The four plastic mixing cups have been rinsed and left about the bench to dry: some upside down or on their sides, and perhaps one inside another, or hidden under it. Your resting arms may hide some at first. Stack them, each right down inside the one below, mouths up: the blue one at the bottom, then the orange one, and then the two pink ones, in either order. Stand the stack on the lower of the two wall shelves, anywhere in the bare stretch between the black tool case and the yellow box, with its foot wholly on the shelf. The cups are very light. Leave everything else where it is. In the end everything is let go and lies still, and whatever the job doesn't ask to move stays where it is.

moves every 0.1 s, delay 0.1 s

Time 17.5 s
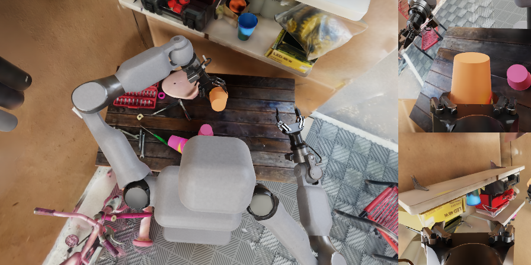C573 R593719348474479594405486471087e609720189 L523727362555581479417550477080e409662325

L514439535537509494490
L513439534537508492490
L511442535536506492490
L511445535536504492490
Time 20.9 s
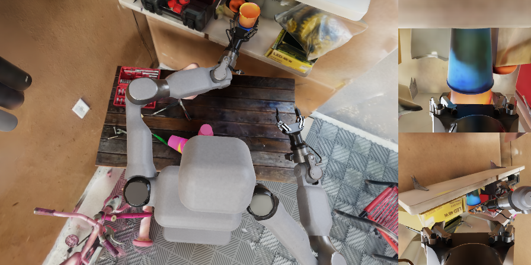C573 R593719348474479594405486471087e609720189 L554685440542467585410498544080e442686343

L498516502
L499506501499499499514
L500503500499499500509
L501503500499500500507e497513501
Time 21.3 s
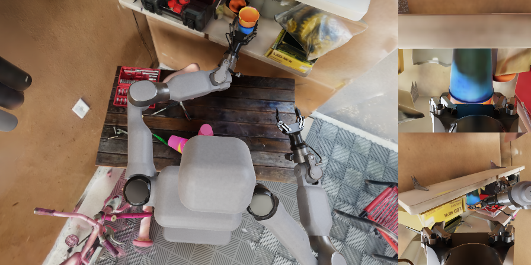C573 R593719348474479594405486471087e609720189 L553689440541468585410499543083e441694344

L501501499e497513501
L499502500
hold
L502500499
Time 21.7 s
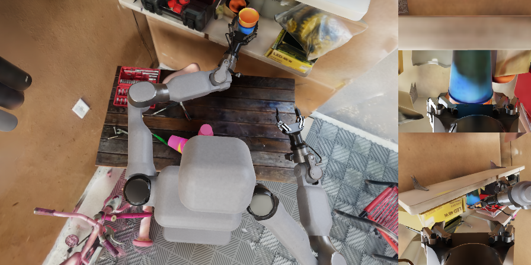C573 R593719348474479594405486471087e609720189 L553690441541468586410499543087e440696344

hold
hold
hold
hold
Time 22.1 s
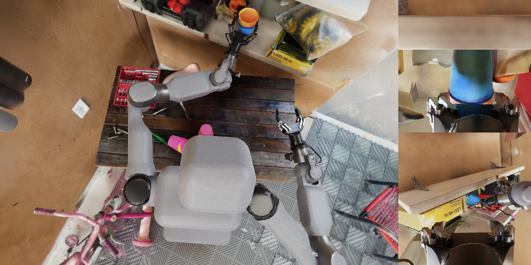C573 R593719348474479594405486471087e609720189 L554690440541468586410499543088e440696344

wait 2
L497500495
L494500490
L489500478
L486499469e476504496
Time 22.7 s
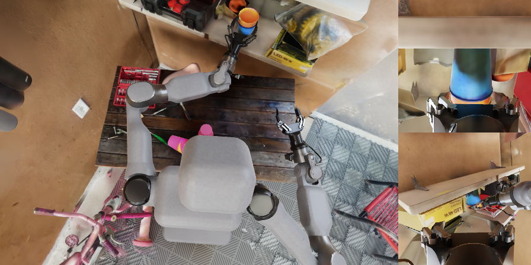C573 R593719348474479594405486471087e609720189 L552690437541468586410500543088e437696344

L485500460e471504495
L482502457
L480507454498503503500
L477513454496505507500
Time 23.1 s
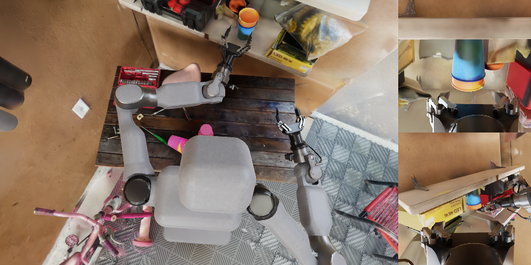C573 R593719348474479594405486471087e609720189 L544690423541469586410499543088e426696341

L471521454494508511500
L469527453493511514500
L465531453492513516500
L465532451491513517500
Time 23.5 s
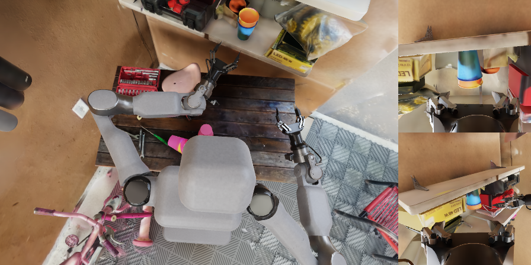C573 R593719348474479594405486471087e609720189 L533700405556485581417488555088e404691331

L465532452492513518500
L467531451492514518500
L465532453492514519500
L465531453492515519500
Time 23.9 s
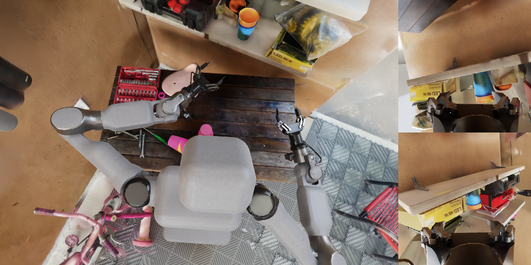C573 R593719348474479594405486471087e609720189 L519714385572512568436475573088e380686311

L465531454493515519500
L466530456493515520500
L467531456493515520500
L467530457494515520500
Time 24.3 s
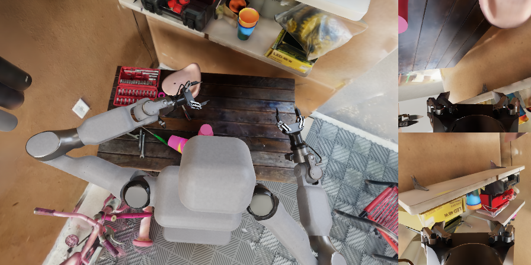C573 R593719348474479594405486471087e609720189 L505728366578541547464469588088e367686290

L468532456494516521500
L469533456494516522500
L468534458494516523500
L469534458493517523500
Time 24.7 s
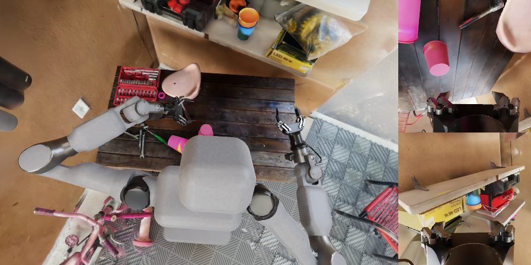C573 R593719348474479594405486471087e609720189 L491742347569569523497471596088e364686281

L469535458493518523500
L469536459494518524500e510474514
L472534462495516523500e513470518
L474532464495515522500
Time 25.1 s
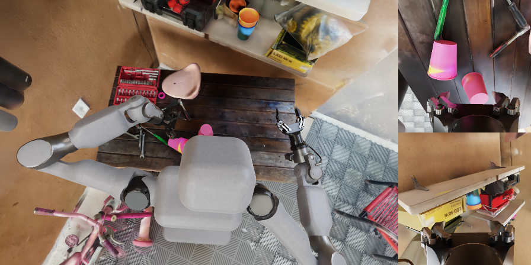C573 R593719348474479594405486471087e609720189 L478757331544590502529484594088e367680285

L481524473496511515500
L488516482497507510500
L494508491498503505500e507488506
L498503497e504492502
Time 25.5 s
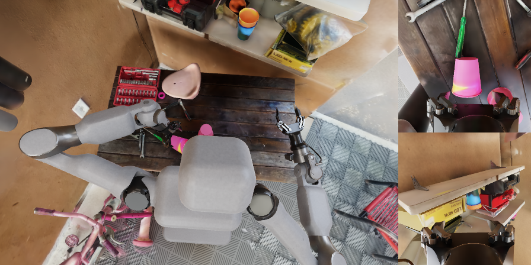C573 R593719348474479594405486471087e609720189 L471765321525596493544495590088e372673291

hold
hold
hold
L502504499
L503508498
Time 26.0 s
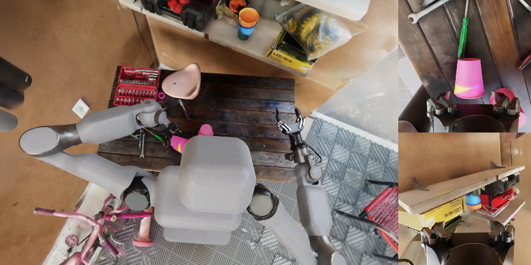C573 R593719348474479594405486471087e609720189 L471766321524597492545496589088e373671292

L506516495
L508522493499500499500
L509526492
L508527492e512494517
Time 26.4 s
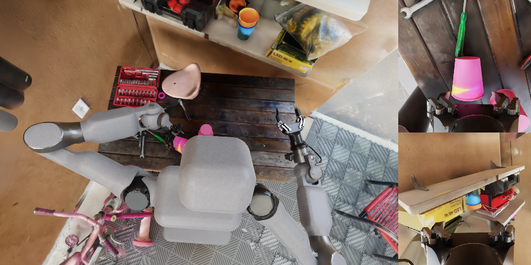C573 R593719348474479594405486471087e609720189 L474772321526596493544495590088e375671296

L507526493e514491518
L504524494
L504522495
L505520496
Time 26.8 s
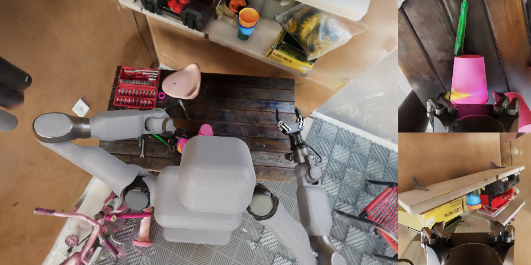C573 R593719348474479594405486471087e609720189 L476782319526596492544495590088e379670303

L503515497e510496511
L502510498e509492508
L499504500
L499501500
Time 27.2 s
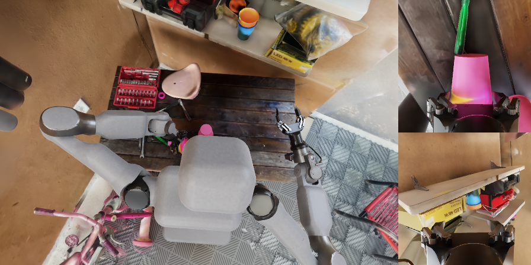C573 R593719348474479594405486471087e609720189 L478787318526596492544496590088e382670307

hold
hold
hold
L500500500500500500482
L500500500500500500482
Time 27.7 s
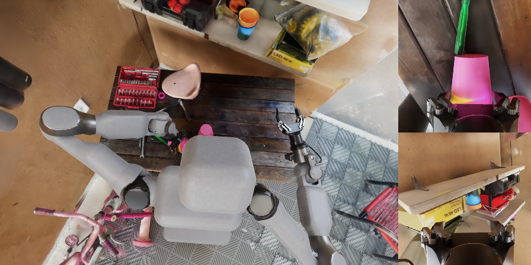C573 R593719348474479594405486471087e609720189 L478787318525596492544496590085e383670307

L500500500500500500487
L500500500500500500490
L500500500500500500490
L500500500500500500490
L501495501
L501489501
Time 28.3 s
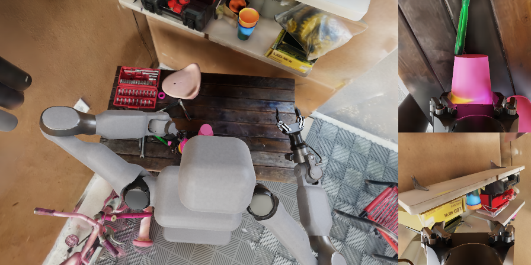C573 R593719348474479594405486471087e609720189 L478787318525596492544496590080e382669307

L506476509500499497490
L510467517500499495490
L517457532501497492490e500482487
L522451539501496490490e503482490
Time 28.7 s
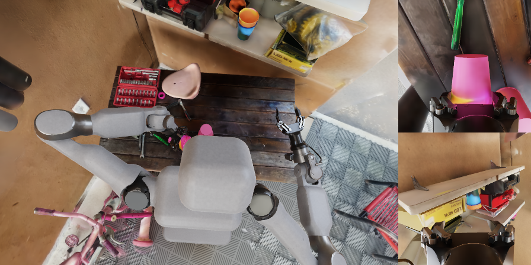C573 R593719348474479594405486471087e609720189 L481777321530595490543496590080e381667303

L521447545502495490490
L523445545502494489490
L523443545502493488490
L523443543502493487490
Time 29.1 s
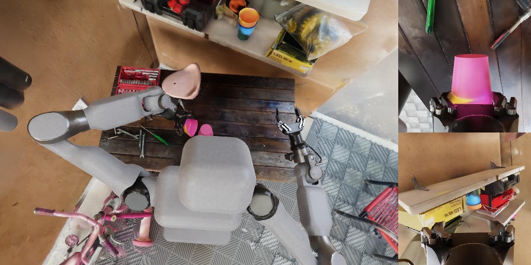C573 R593719348474479594405486471087e609720189 L490756336545589493535490593080e381662300

L522442542502492487490
L521442541501491488490
L521441541502490488490
L521441541502489487490
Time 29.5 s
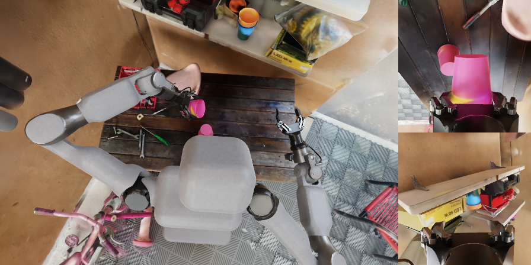C573 R593719348474479594405486471087e609720189 L499734352561580500521484596080e382661299

L521441540502488486490
L521442541503487487490
L522444541503487487490e508491503
L523444540503486486490
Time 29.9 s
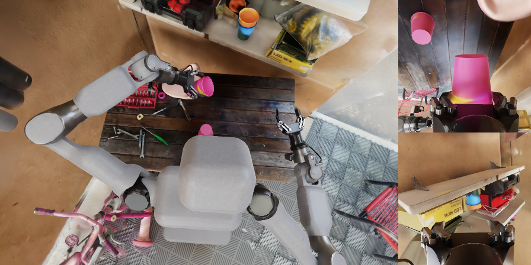C573 R593719348474479594405486471087e609720189 L508711367574566513500480598080e383660300

L523446542504484486490
L525447542504484485490
L527452543504484485490
L527455546505482485490
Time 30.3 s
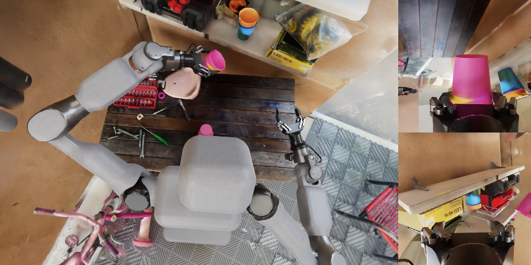C573 R593719348474479594405486471087e609720189 L518689385580549534473478594080e387657304

L530459547506481484490
L532462548506481483490
L534471550506481483490
L535475552507480483490
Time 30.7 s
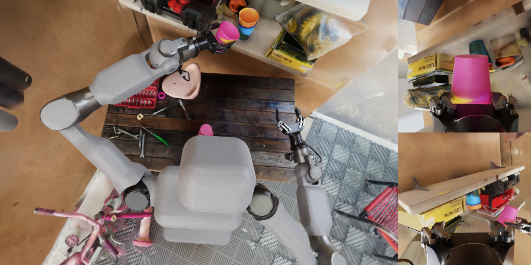C573 R593719348474479594405486471087e609720189 L530672405575525561442481579080e398656312

L537484554507479484490e557499539
L538488555508479484490e569503541
L536495552508481485490
L532501549507483486490
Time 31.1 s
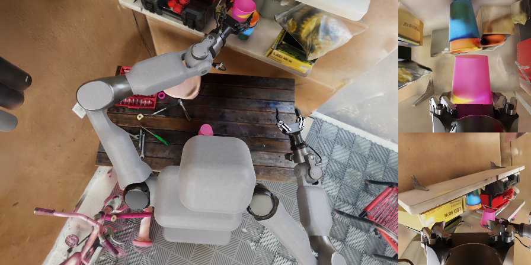C573 R593719348474479594405486471087e609720189 L544664427556500583418491556080e420656327

L523502536505487490490
L515502525503492494490
L505499514501496497490
L501500506
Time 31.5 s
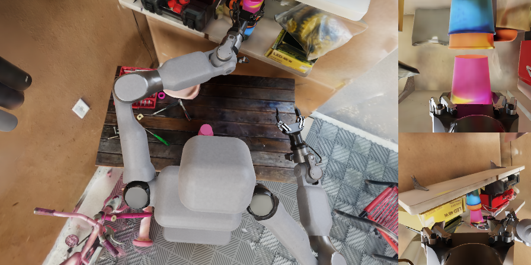C573 R593719348474479594405486471087e609720189 L553665439542488590409498542080e440661335

hold
hold
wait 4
L499505499
L499510499
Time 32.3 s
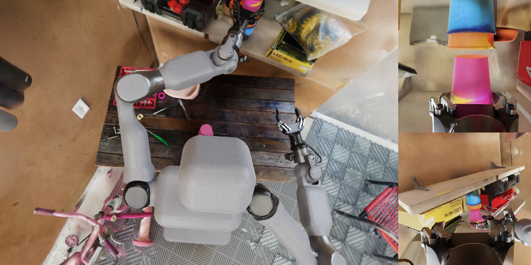C573 R593719348474479594405486471087e609720189 L553664440541488590409499541080e441662335

L500520499
L499527499
L500532499
L500531499e498520508
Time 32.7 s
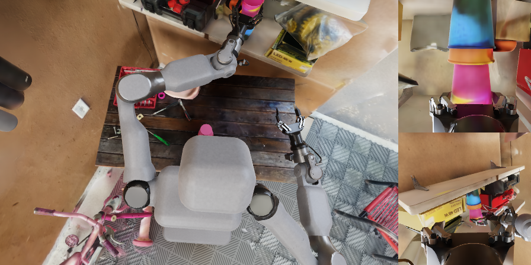C573 R593719348474479594405486471087e609720189 L553672440541488590409499541080e441665337

L500528500e497521508
L500527500
L500518499
L500513499
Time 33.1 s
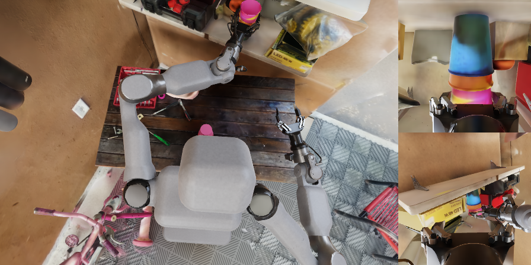C573 R593719348474479594405486471087e609720189 L553682440541488590409499541080e441671339

L500507499500500500514
L500504499500500500509e497510503
L501502499500500500507e497509503
L500502500
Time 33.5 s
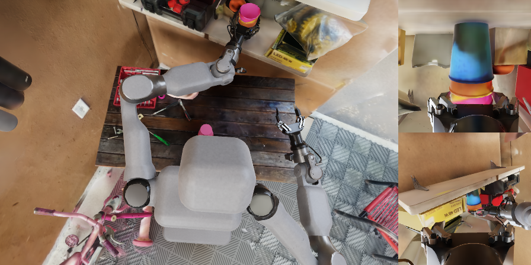C573 R593719348474479594405486471087e609720189 L553684440541488591409499541087e440674340

hold
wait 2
R494506498499496497500 L498500494
R489512497498492494500 L495500488
R479524493494487488500 L491500476
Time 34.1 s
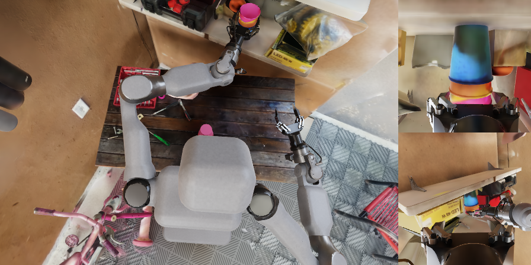C573 R591720348470481593406488467087e610719190 L552684439540488591409500541088e439674340

R471533489492482484500 L487500466
R463538486491480483500 L485501457
R459541485491480483500 L483501453e471494491
R455540483491481485500 L474504454498503501500e461495488
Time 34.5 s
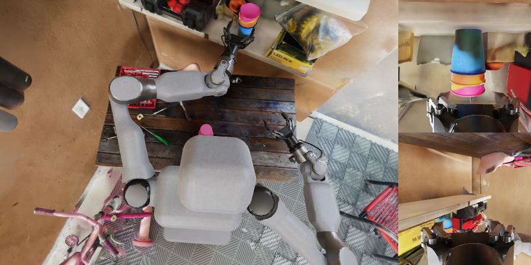C573 R577733343445500583417503445087e615713194 L546684426540488591408500540088e430671337

R454539483491482487500 L467506455497504501500
R451538482491484489500 L453507459497504501500
R450538482492485490500 L448512461496505502500
R449539483492487492500 L441513465496505502500
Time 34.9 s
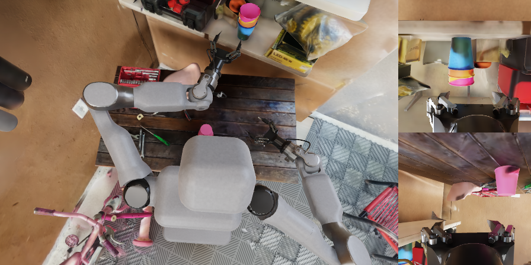C573 R559749337428522566434509426087e623708203 L529687410544492589410500544088e410670329

R450539485492488493500 L441512465496506502500
R450540485492488494500 L439512467496506501500
R450540486492488494500 L438511468496505500500
R455538488493490495500 L437511469496504500500
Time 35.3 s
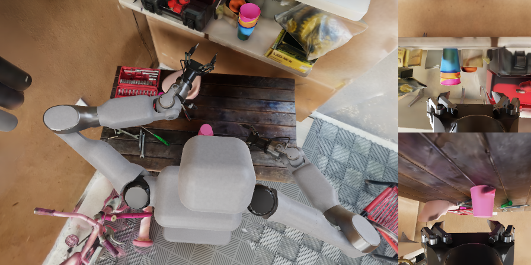C573 R539766333422536551448506415087e631703220 L505691397552498586414501552088e382676308

R459535490494492497500 L437510470497505499500
R471527492495494498500 L435509471498505498500
R482519495496496498500 L433510473497504498500
R493509499 L434509473498503497500
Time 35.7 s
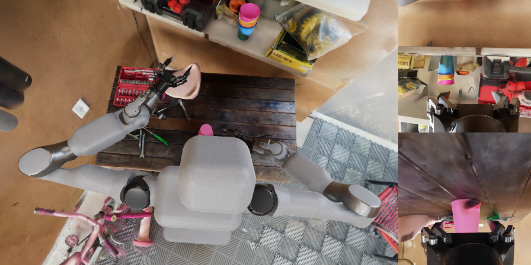C573 R525778330419543539457502410087e636700242 L480696385559502581419504559088e363692273

R497503498 L434507474499503497500
R500502499 L439508476499503497500
L441504480499502496500
L457504486
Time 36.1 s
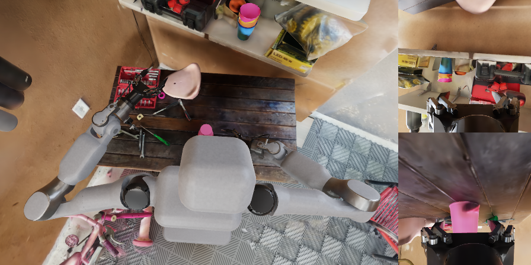C573 R523779330419544538458501409087e637699245 L456700374565501576424508564088e362711242

L469503493500500499500
L487501496
L492501501
hold
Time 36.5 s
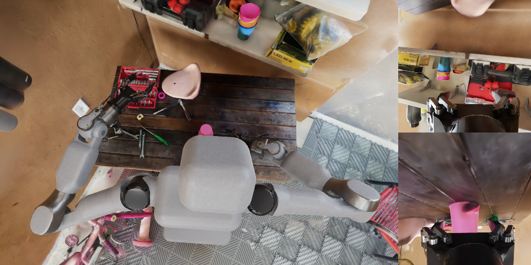C573 R523779330419544538458501409087e637699246 L446700371565501576425510565088e365717232

hold
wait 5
R495501502
R490503505
R482505507
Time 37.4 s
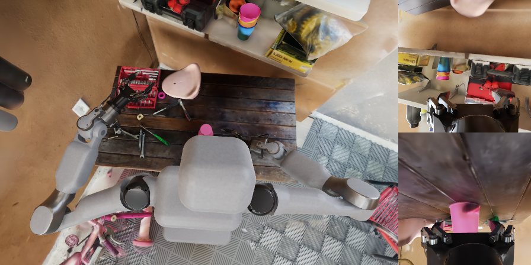C573 R522780330419544538458501409087e637699249 L446701372565501576425510565088e365717232

R477508510
R475511510
R475513510
R478512509
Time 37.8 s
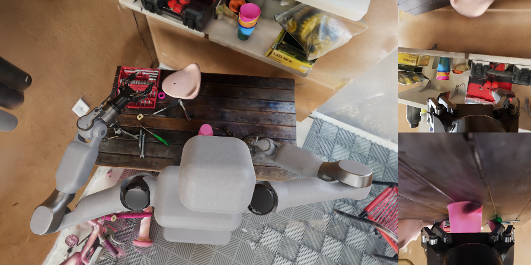C573 R513783335419544538458501409087e635698266 L446701372565501576425510565088e365717232

R480510509
R486507508
R491504505
R497501504
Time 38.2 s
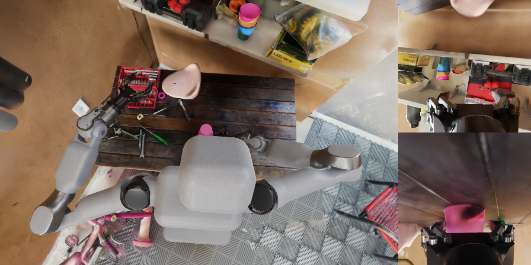C573 R506787337419544538458501409087e632699279 L446701372565501576425510565088e365717232

R499500502
R500499502
R500499502
R500499502
R500499502
hold
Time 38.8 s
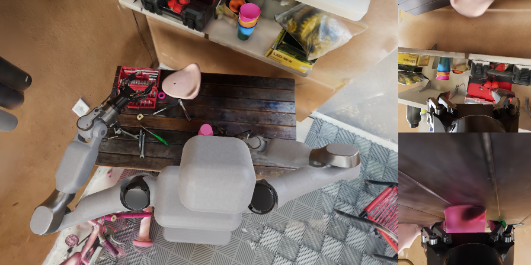C573 R505787338419544538458501409087e631699281 L446701372565501576425510565088e365717232

hold
hold
R500500500500500501481
R500500500500500500481
R501500500500500500486
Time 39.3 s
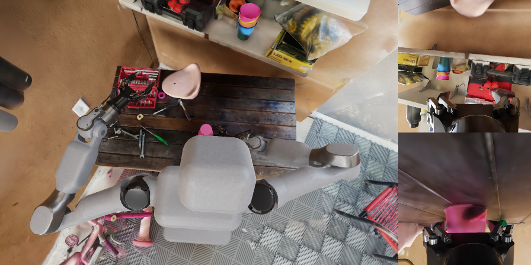C573 R505787338418543538458501409080e631699281 L446701372565501576425510565088e365717232

R500500499500500500491
R500500499500500500491
R500500500500500500491
R500495500
R500490500
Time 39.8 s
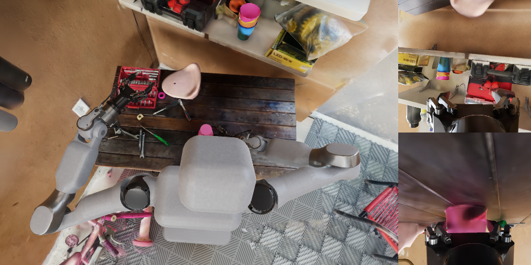C573 R505787338419544538458501409078e631699281 L446701372565501576425510565088e365717232

R501476505496500505490
R502465510492501510490
R506452523489503517490
R509446528486504523490
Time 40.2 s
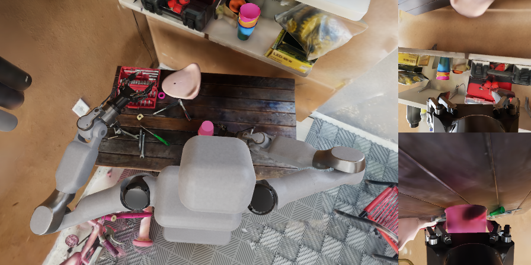C573 R506777340414538535458487410078e633697276 L446701372565501576425510565088e365717232

R512443533484506526490
R512442532483506528490
R512439530484506529490
R512440528483506528490
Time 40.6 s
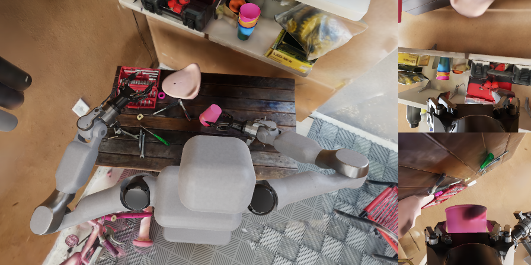C573 R510752351407510535465450421078e634696273 L446701372565501576425510565088e365717232

R510440525483506529490
R510438523485506529490
R509440521485505529490
R507437520485505530490
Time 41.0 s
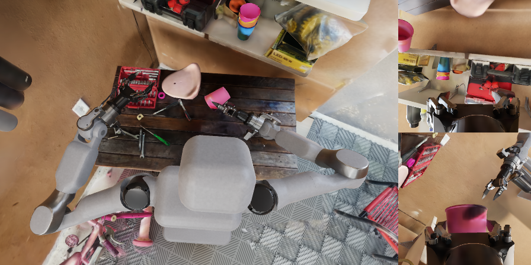C573 R515727363413480546486422439077e634698273 L446701372565501576425510565088e365717232

R507438519486505531490
R507438519487504531490
R508439522487504531490
R509439523488505531490
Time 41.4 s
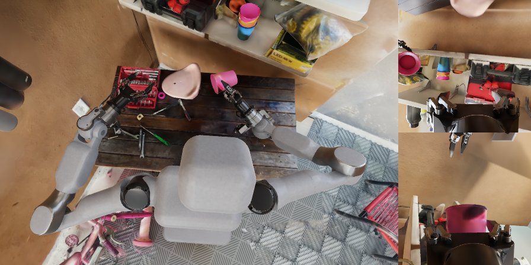C573 R520703373433455559521412457077e632699277 L446701372565501576425510565088e365717232

R511442525489504531490
R511445527489503532490
R515449533489503532490
R515452536490502531490
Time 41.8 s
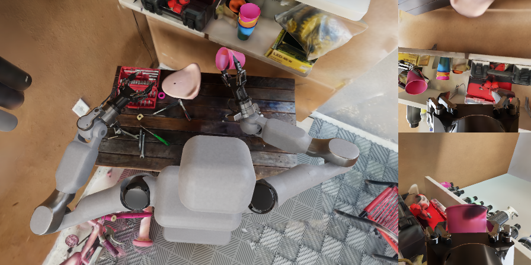C573 R526681385462442572557424469077e628700288 L446701372565501576425510565088e365717232

R520457543491502530490e479496536
R522461547492502530490e476495536
R525465551493502528490
R526471555493501528490
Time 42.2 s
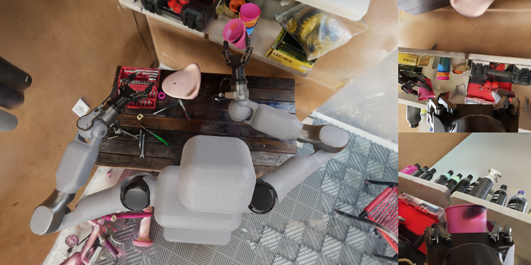C573 R534666403490443582585452477078e620700301 L446701372565501576425510565088e365717232

R530479559494501526490
R530485560494500524490
R530493557494500521490
R527494551496500518490
